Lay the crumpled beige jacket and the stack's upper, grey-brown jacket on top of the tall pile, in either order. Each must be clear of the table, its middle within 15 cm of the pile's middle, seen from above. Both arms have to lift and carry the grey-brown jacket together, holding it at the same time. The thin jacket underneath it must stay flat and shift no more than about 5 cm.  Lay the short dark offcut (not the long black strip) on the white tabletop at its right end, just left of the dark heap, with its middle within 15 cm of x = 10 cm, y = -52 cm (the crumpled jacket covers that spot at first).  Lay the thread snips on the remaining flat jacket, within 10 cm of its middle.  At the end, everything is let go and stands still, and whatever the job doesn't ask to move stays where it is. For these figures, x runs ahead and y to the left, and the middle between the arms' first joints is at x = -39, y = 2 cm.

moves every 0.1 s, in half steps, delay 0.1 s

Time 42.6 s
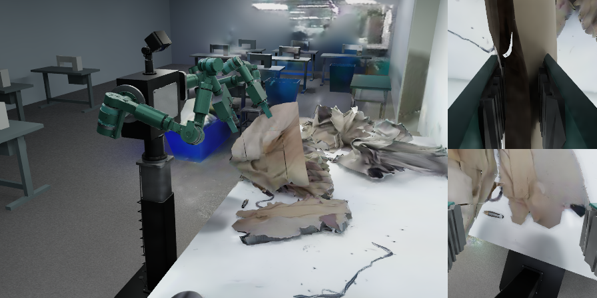C520 R515624654540588524495529404062e476618603 L558626708551583479525509596016e539584787

R495514493 L523490511
R495514493501496502500 L522490509501496502490
R495512493e495502480 L520492510499494503490
R495512493500496500500e495502479 L520492510
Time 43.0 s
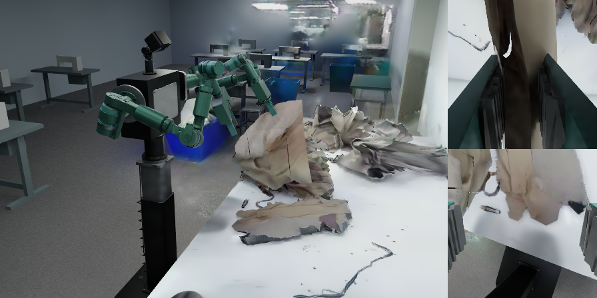C520 R514627652539589526497529404062e475620601 L563624711551584481521509597016e539583788

R495512493500496500500 L522492514501496502490
R495514493501496502500 L522492514501494502490
R496514495501494502500 L522492514501494502490
R495516493500494500500 L522492515
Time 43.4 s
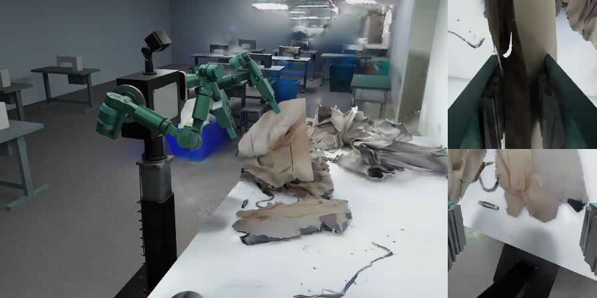C520 R513630651537589527501529404062e474622597 L568622713550585483517510598016e540582790

R494514494500496500500 L522490514501496502490
R494514494501496502500 L522490514501494502490
R496512495500494500500 L519492512501496502490
R497514497500494500500 L518494515501496502490
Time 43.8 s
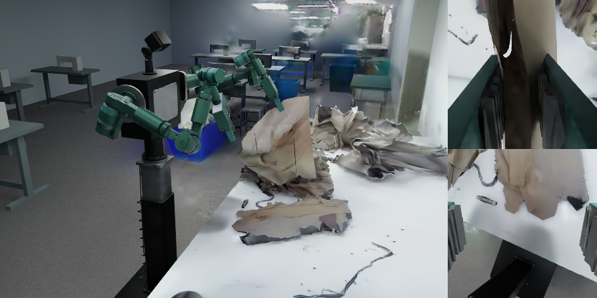C520 R512633650536589528504529404062e472625595 L573620716550585485514509599016e540581791

R497516497500494500500 L519494519499494503490e505508507
R497516497502494499500 L519494519e505510509
R495518498502494499500 L517496519501496502490
R494518496499494498500 L519494519
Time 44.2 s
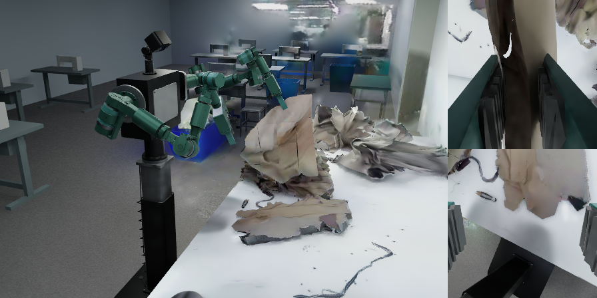C520 R511636649535589531509529405062e471628593 L577619720549586487510510599016e541582793

R494516496499494498500 L519494519499496503490
R497516497502494499500 L520494521499494503490
R497514497502494499500 L517496517
R496516499502494499500 L513496519500498500490
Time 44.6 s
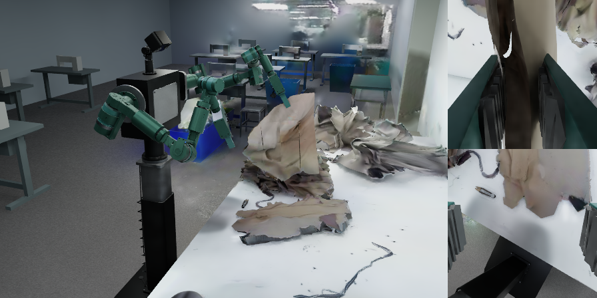C520 R510640648534588533514530406062e468631591 L581618724548587488507510599016e542582796

R496518499501492497500 L514496523500496500490
R496518499501492497500 L514496523498496501490
R496518499501492497500 L514496523499496503490
R498518501501492497500 L515496524
